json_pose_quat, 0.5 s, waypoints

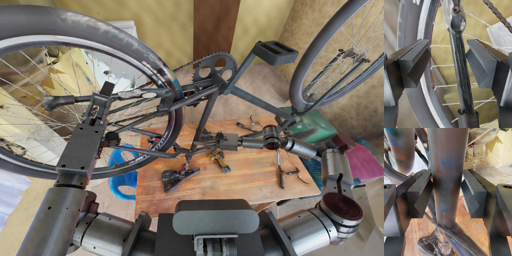R 390 8 382, 23 95 -21, 94 -27 -19, 31. L 237 244 788, 100 4 7, 4 47 -88, 40. Camera -60 46 1019, 64 -1 -77, -1 -100 1
{"right": {"position": [0.390, 0.008, 0.382], "rotation": [0.435, -0.655, -0.418, -0.455], "gripper": 0.031}, "left": {"position": [0.237, 0.244, 0.788], "rotation": [0.633, -0.362, 0.580, -0.365], "gripper": 0.040}}

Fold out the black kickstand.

{"right": {"rotation": [0.435, -0.654, -0.419, -0.455], "gripper": 0.020}, "left": {"position": [0.237, 0.214, 0.830], "rotation": [0.692, -0.220, 0.631, -0.274], "gripper": 0.039}}
